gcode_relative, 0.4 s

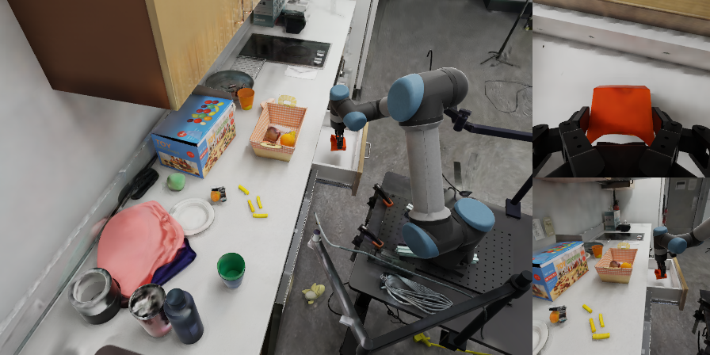R 576 -292 125, -6 -20 -98, -54 83 -14, 67. Camera 141 890 1188, 39 -55 -73, -81 -58 0

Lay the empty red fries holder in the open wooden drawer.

G91 G1 X0.2 Y0.0 Z-15.0 A0.0 B0.0 C0.0 S27.0
